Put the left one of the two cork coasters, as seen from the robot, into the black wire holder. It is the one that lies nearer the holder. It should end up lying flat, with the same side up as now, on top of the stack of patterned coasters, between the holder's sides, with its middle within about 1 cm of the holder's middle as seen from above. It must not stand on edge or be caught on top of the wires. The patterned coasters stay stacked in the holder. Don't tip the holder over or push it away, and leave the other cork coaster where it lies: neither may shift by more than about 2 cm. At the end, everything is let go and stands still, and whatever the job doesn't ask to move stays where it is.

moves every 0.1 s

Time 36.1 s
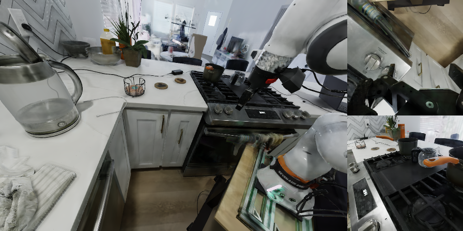C538 R585561358508598516431517430085e675485276

R486500509501496499460
R472501517502492499460
R453502529503487498460
R440501537503483496465
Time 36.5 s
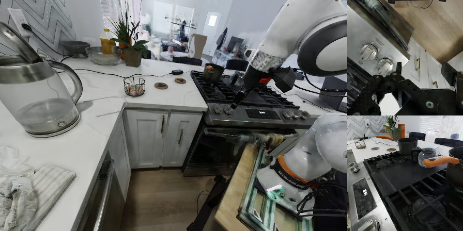C538 R580561361505598518434517427065e673482278

R431502542503481494474
R426503545503480494482
R433504540502483494491
R443504535502485495500
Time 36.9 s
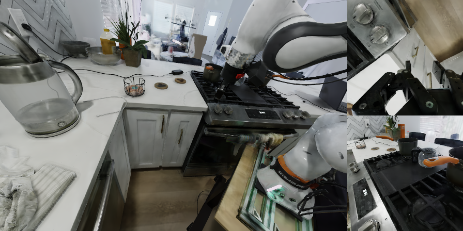C538 R559563373505597524450523416038e655472293

R451502531502487496500
R456500529503488497500
R448499534504486497500
R439501540504483496500
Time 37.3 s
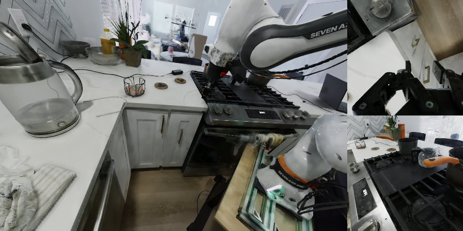C538 R547564380504596527462526411038e643469304

R431503545504481496500
R426507548504481496500
R424509550504480496500
R423510551504480496500
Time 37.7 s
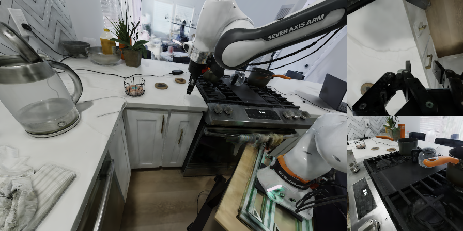C538 R528566391501595532480531407038e628470316

R424510550504481496500
R426509549504481496500
R433508544504483497500
R439506539503485497500
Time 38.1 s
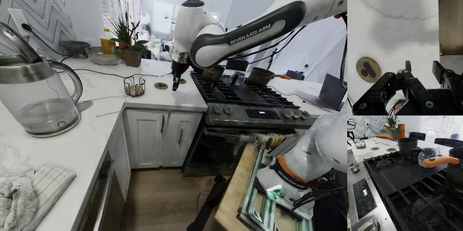C538 R509570403499594535497535406038e614475329

R450504531503488498500
R459502525502490498500
R471499518502493499500
R479497513502495499500
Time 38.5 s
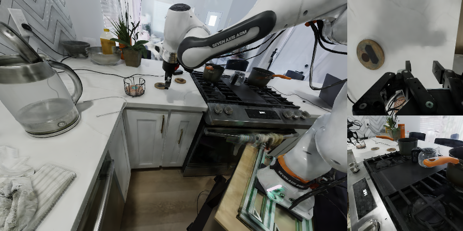C538 R499572409497593536505536407038e606481336

R487495509502496499500
R491495506502497499500
R493495504
R494495504
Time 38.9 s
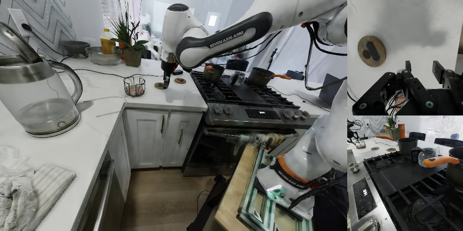C538 R498572410496593536507536407038e605481337

R495495504
R495496504
R496497503
R498498502
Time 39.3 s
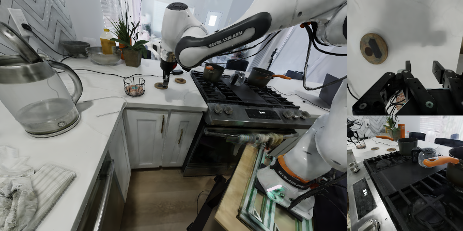C538 R496571411495593537508538408038e605482337

hold
hold
hold
hold
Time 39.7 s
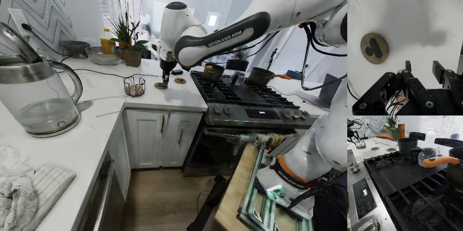C538 R496571411496593537509538408038e604482337

hold
hold
R498501514
R496502529501500499500
R494503543502501500500
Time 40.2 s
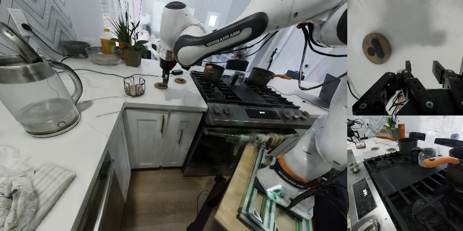C538 R496571414497592538509538408038e603483338

R495504538
R494505541503501500500
R492504543505500500500
R491503548507500501500
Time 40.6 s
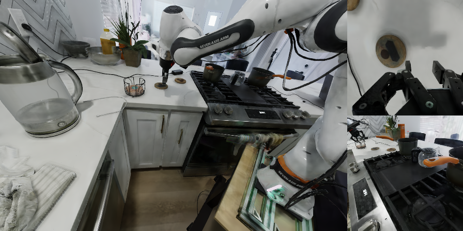C538 R495572426498591541508541409038e600487343

R492503537505500501500
R491504539506499502500
R489503542507499502500
R488503549509499503500
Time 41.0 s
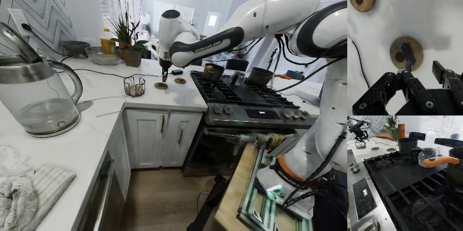C538 R494573437499588547508547412038e597492347

R487505553509499503500
R486507555509499504500
R485508555509498504500
R486506541507498503500
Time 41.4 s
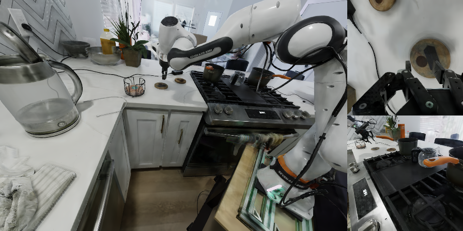C538 R493575451498584554508554416038e593498352

R486507540506498503500
R486508542506498503500
R486509547506498503500
R487517549505498503500
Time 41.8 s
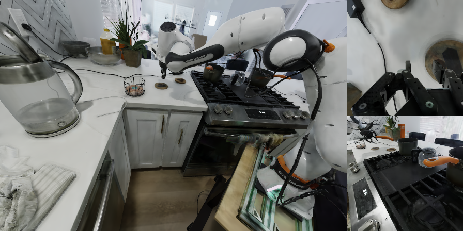C538 R492577462498582557508557418038e590506356

R486524549504498503500
R487522540503498503500
R487526530502498503500
R487528522502498504500
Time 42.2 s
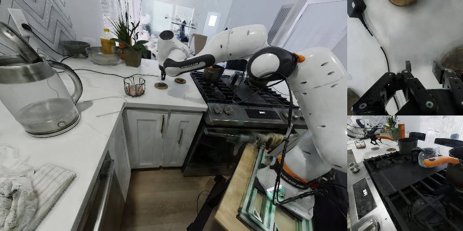C538 R491585471499581558508558419038e587516361

R488522514502498504500
R490516510502498504500
R492506505502499503500
R493501501502499503500
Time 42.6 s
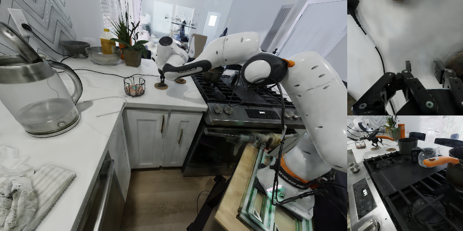C538 R490591473498581558508558419038e585521363

R495499493502499503500
R496499486502499503500
R498500475502499503500
R503499464
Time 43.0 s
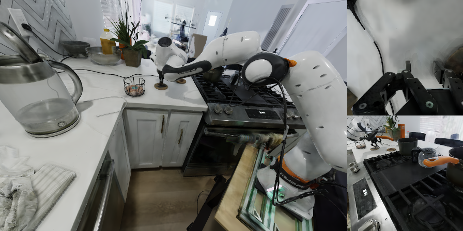C538 R487591470496580560509560420038e585519361

R507499456
R511500451
R514500449
R517500449
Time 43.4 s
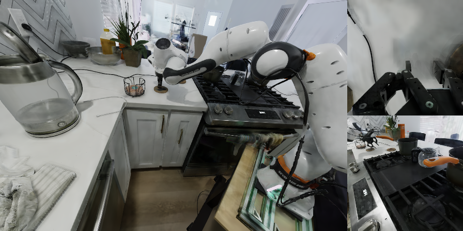C538 R486591459496580560510560421038e586511356

R518499450
R519499450
R519499450
R519499450499501502500
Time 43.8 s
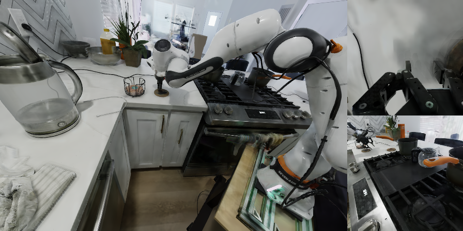C538 R487591446496580560510560421038e588503350

R518499450499501503500
R518499451499501503500
R518499451499501503500
R518499451499501503500
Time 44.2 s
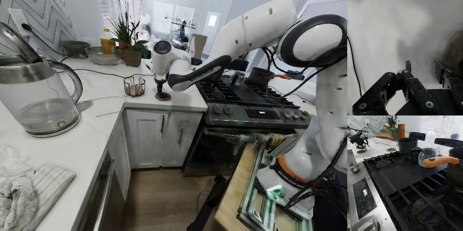C538 R488591435497580560510560421038e590497345

R518499452499501503500
R519499452499501503500
R518499460499501503500
R518498467
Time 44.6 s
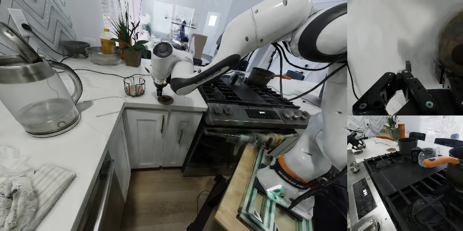C538 R489591422496580560510560421038e592492340

R517498477
R516497484
R514488490501501503500
R512479492503501503500
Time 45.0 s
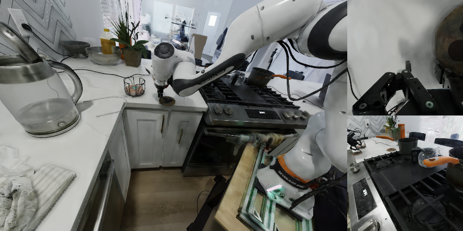C538 R490590418496580560510560421038e593490338

R512473489507501503500
R513470485510502503500
R515473475513502503500
R516478467514502503500
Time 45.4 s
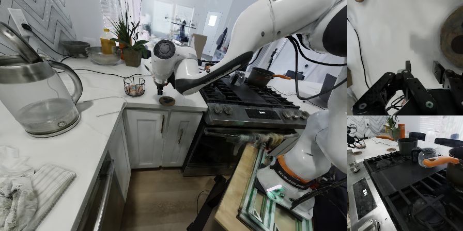C538 R490581415494572569509570429038e596486333

R518485458515502503500
R520490452515502503500
R521496449516501504500
R521500448517501504500
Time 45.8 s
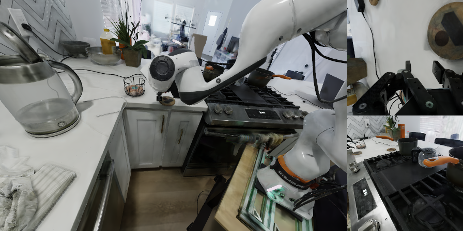C538 R490578402494558581508582443038e597484326

R521502463511501503500
R520506464512501503500
R519508465514500504500
R518515464519500504500
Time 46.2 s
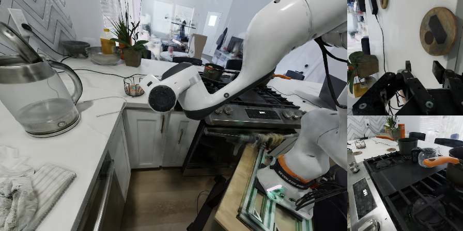C538 R492578393493546589506589455038e596483321

R516523462521500504500
R514531469523500504500
R511536477524500504500
R509537489523499503500
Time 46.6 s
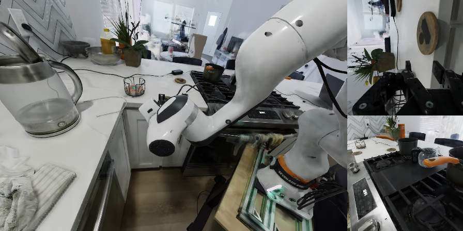C538 R495584382492518598503598482038e588489315

R506535497522499503500
R503528510515500502500
R500521519509500502500
R500513519504501502500
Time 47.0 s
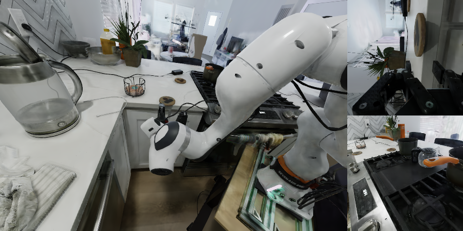C538 R495591382491501600502600499038e579498313

R500506519
R502504517
R502505515
R504507515
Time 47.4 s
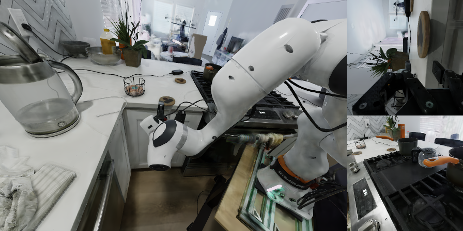C538 R494590386491498600500600502038e577500314

R504509514
R504511514
R504511514497499500500
R503512514496499500500
